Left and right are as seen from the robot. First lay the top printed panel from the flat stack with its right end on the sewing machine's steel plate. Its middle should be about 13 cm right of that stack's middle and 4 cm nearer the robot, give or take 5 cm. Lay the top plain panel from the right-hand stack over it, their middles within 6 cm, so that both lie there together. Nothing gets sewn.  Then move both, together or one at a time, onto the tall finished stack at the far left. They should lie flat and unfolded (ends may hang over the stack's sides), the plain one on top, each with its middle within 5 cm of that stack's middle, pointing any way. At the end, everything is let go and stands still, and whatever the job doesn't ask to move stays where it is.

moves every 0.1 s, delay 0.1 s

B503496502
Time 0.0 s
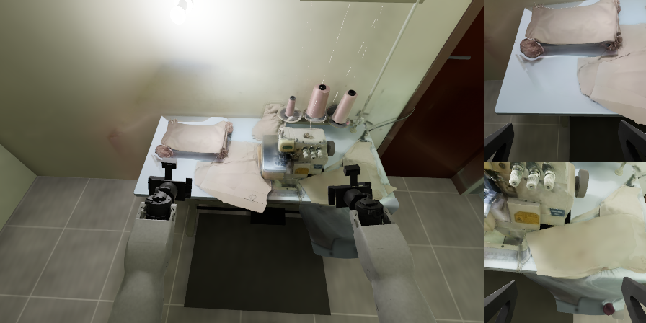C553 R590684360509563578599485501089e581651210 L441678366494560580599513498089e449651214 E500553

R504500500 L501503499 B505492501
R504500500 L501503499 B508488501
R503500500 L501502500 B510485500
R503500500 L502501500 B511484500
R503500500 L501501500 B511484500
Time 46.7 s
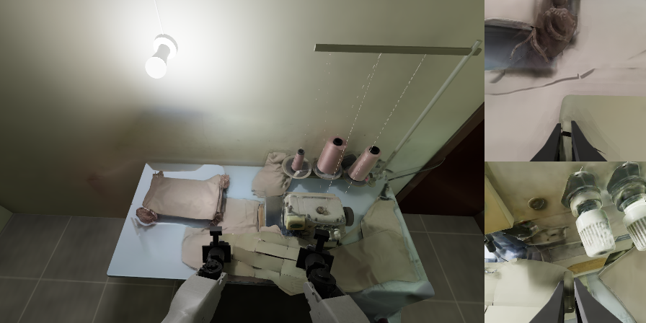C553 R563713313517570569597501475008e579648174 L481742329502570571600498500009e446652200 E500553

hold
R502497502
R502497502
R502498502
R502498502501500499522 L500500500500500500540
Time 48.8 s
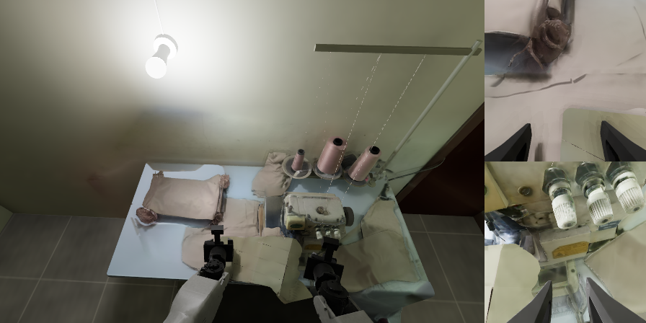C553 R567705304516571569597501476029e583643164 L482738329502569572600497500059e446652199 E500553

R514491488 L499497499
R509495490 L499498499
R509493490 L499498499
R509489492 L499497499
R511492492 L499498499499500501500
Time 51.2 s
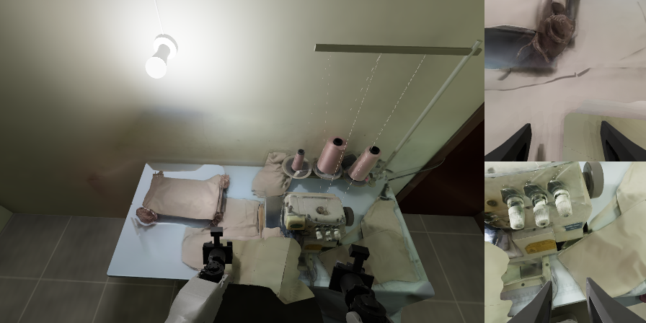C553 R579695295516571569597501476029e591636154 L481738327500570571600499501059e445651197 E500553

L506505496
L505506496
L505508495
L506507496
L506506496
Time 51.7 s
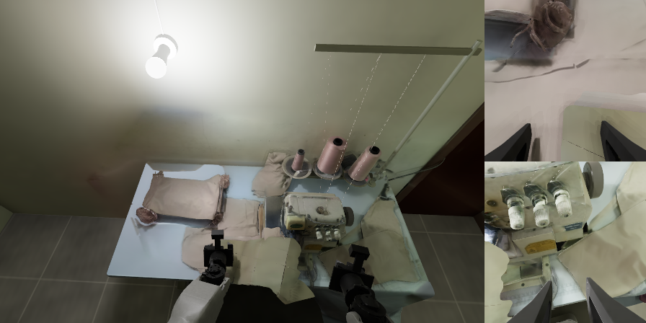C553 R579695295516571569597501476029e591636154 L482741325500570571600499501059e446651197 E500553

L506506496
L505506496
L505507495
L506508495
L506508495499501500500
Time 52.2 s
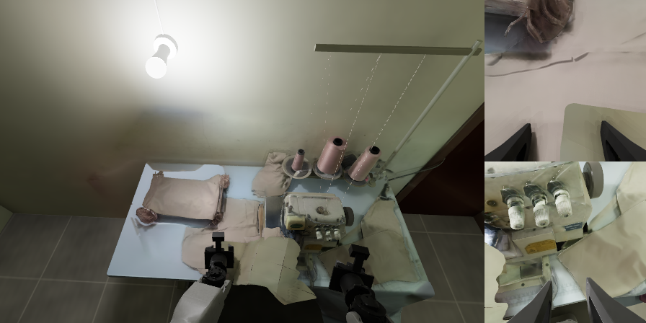C553 R579695295516571569597501476029e591636154 L483743324500569572600499502059e447652197 E500553

L507509493
L500500500500500500500
L500500500
L501501499
L502502498
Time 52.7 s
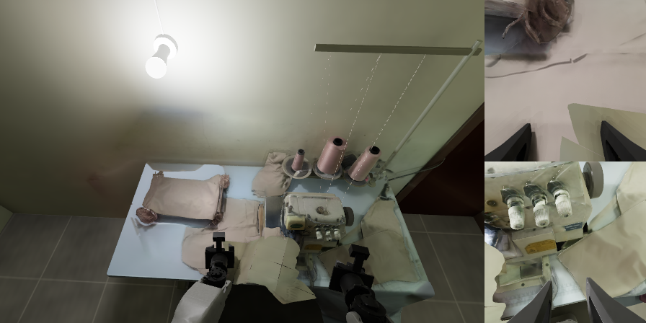C553 R579695295516571569597501476029e591636154 L483743325499568573600499501059e447652197 E500553

L502502498500500500460
L502503498499500500460
L501503499499500500460
L500502499499500500476
L500503498499500500492
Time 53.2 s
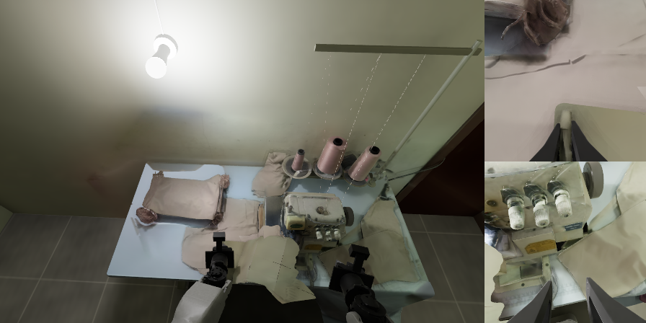C553 R579695295516571569597501476029e591636154 L483743325500568573600499501009e447652197 E500553

L500502499500500500492
L500501499500500500492
hold
hold
L500501500
L500501501
L500500500
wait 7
L501493500
L502486501
L505470501
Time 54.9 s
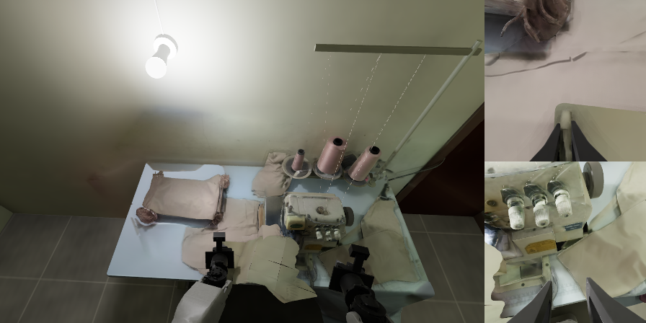C553 R579695295516571569597501476029e591636154 L483743324499569572600500501009e447652197 E500553

L505455504
L506442507
L505439508
L505439513
L505441516502502499492
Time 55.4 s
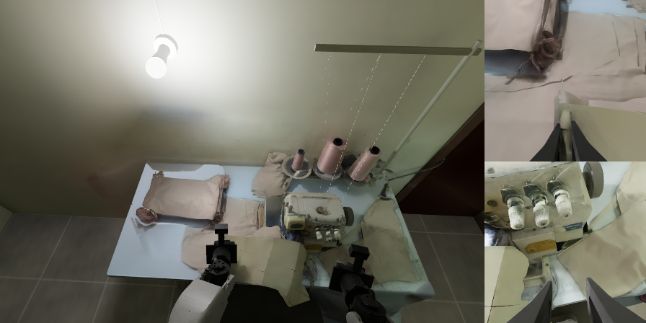C553 R579695295516571569597501476029e591636154 L486721324499571571600500501009e444650191 E500553

L504442522502503499492
L501442528502503500492e502502513
L500444531502502500492e503503518
L502445531503502499492
L505458523503502499492
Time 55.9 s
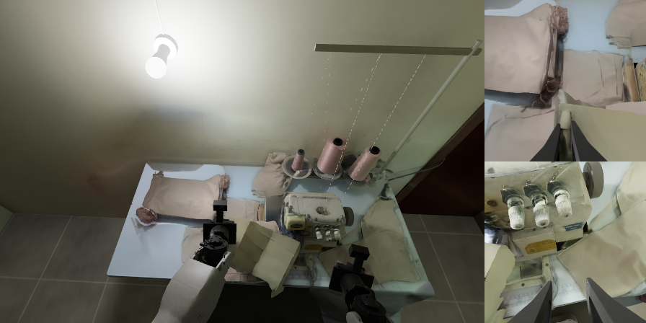C553 R579695295516571569597501476029e591636154 L487697333502572570600500497009e443651195 E500553

L502471517
L500484509
L501492504e495499504
L501494503e495499503
L499495503
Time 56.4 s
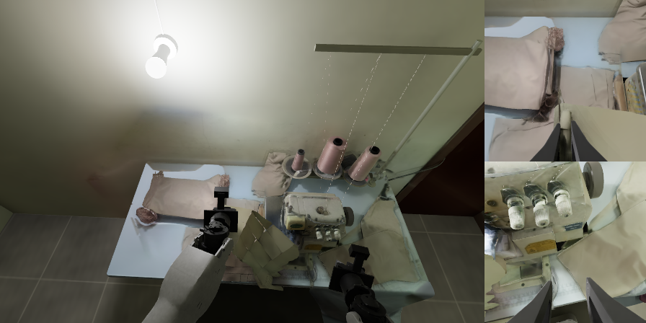C553 R579695295516571569597501476029e591636154 L489689337504571570600499495009e443651199 E500553

L499493505
L499493504
L499495503
L499496502
L499498502
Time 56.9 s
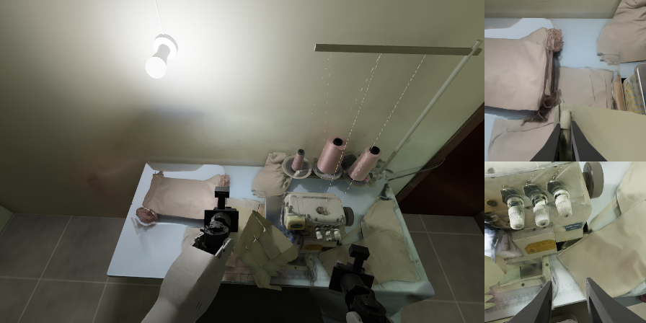C553 R579695295516571569597501476029e591636154 L489688338504571571600499495009e443651200 E500553

L499499501
hold
hold
hold
hold
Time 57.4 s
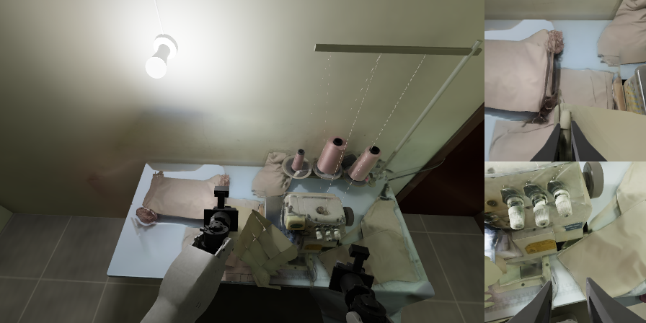C553 R579695295516571569597501476029e591636154 L489688338504570571600499495009e442651201 E500553

L496500506
L493500512
L485500523
L480501530e483497529
L481500528e481496529
L479498530
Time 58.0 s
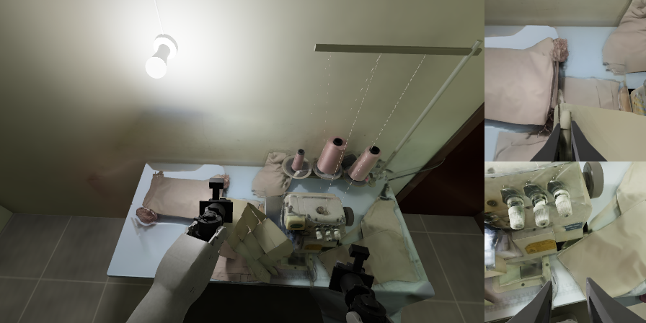C553 R579695295516571569597501476029e591636154 L483688347504570571600499495009e439651207 E500553

L480500531
L483502531
L489500520
L485499522e486494521
L484502525e484492526
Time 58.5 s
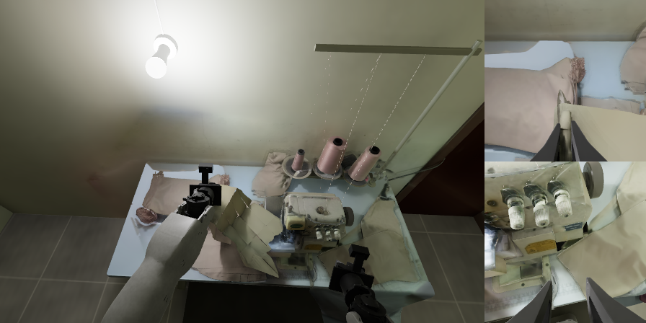C553 R579695295516571569597501476029e591636154 L475687360504570572600499496009e434649219 E500553

L477503531
L482498523
L483502519
L479509518
L476514517
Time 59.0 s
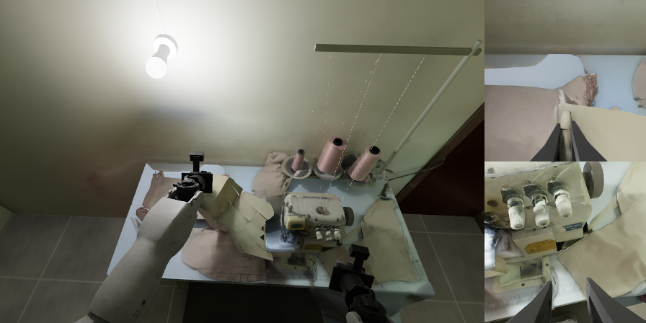C553 R579695295516571569597501476029e591636154 L467688371504569572600499495009e429646229 E500553

L469515515499498500492
L468516513e486492512
L469518511499498500492e487492511
L478513506
L480513506500498500492
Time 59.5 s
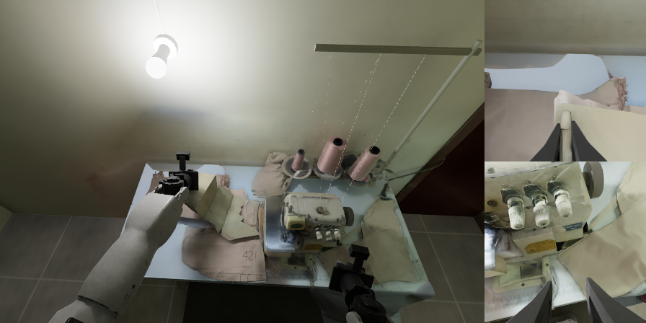C553 R579695295516571569597501476029e591636154 L452696378502570571600499498009e424642234 E500553

L479516507
L470520508499498500492
L477514505
L478512506
L476515508500499500492
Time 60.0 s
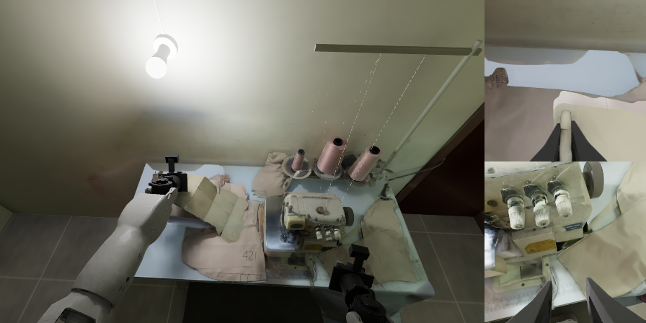C553 R579695295516571569597501476029e591636154 L441703381501571571600499500009e422640238 E500553

L469519509
L477514504
L478513503500498500492
L476515505
L469520506499498500492
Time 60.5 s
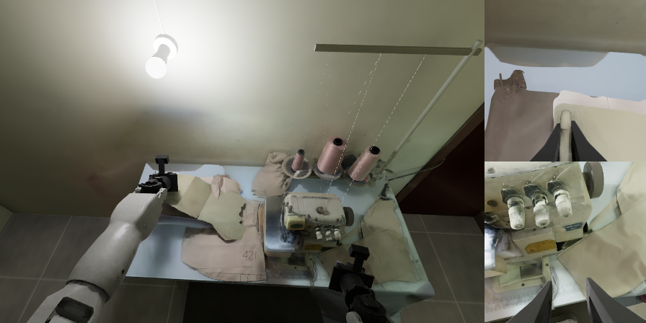C553 R579695295516571569597501476029e591636154 L429709384500570572600498502009e420638241 E500553

L479513503
L479511503
L476514504
L467520504499498501492
L477513502e505498510
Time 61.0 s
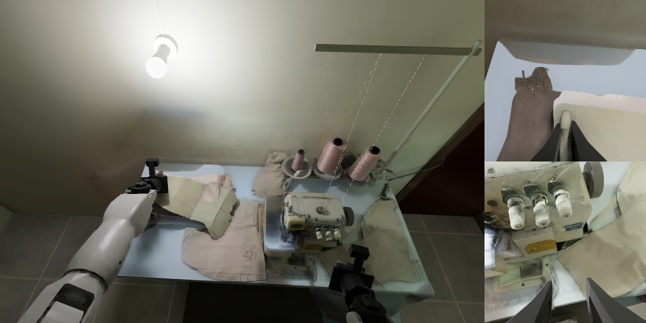C553 R579695295516571569597501476029e591636154 L417717386499570571600498503009e420636247 E500553

L482511503
L487512504
L483515502
L485510501500499500492
L488508502
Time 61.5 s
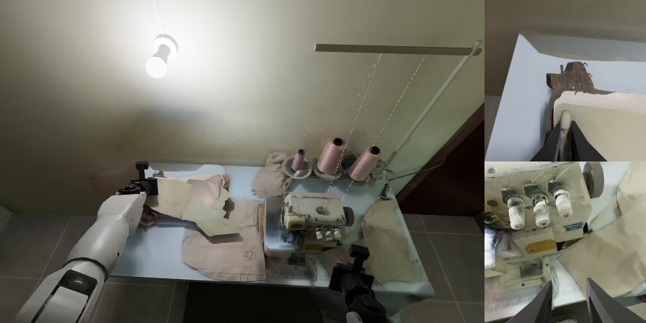C553 R579695295516571569597501476029e591636154 L405723387498570571600499505009e422634253 E500553

L493508501
L496507502
L496506501
L496506500
L498505500
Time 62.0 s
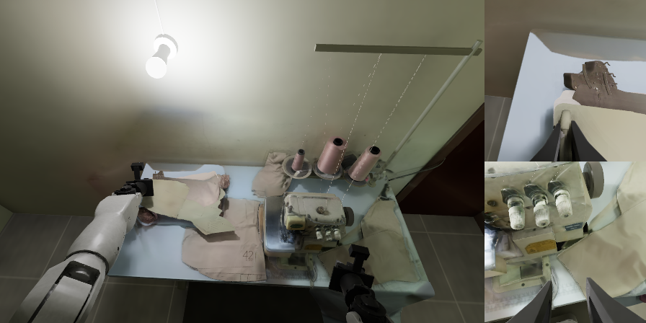C553 R579695295516571569597501476029e591636154 L401726388497570571600499505009e423633257 E500553

L498505500
L498505501
L499504501
L501503500
L503502500
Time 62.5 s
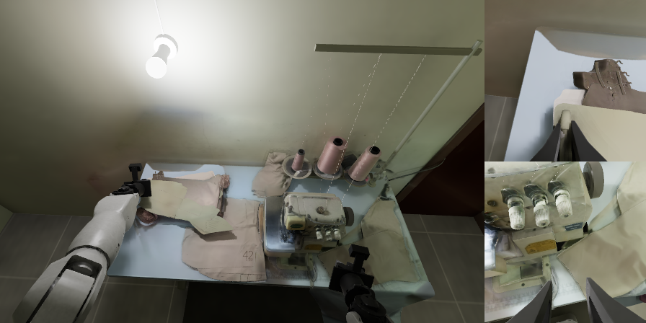C553 R579695295516571569597501476029e591636154 L398727388497570571600499505009e424631260 E500553

L503503499
L503502499
L503502499
L503502499
L502502499
hold
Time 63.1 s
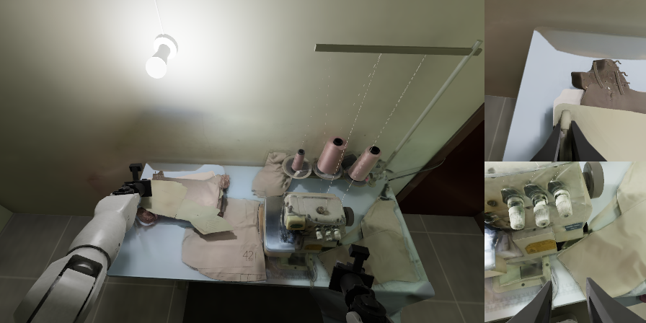C553 R579695295516571569597501476029e591636154 L399727388497570571600499505009e424631260 E500553

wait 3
L498498501500498500492
L497496502
L496497504500497500492
L495498506500495500492
L496499507500495500492
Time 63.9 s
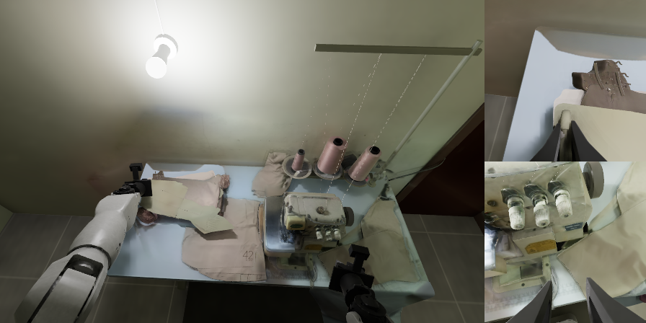C553 R579695295516571569597501476029e591636154 L398727388495570571600499507009e425631260 E500553

L499501507
L498503505501498499492
L498501503
L499500502
hold
